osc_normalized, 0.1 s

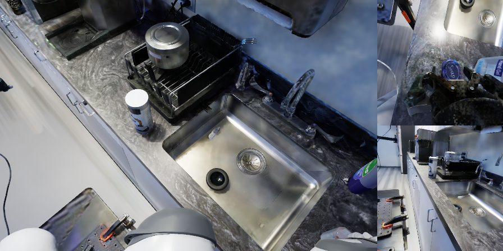R 474 -464 18, 4 33 -94, 98 15 9, 83. Camera 227 -191 798, 40 36 -84, 68 -74 1

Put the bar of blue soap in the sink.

[0.001, -0.002, 0.000, 0.000, 0.000, 0.000, -1.00]
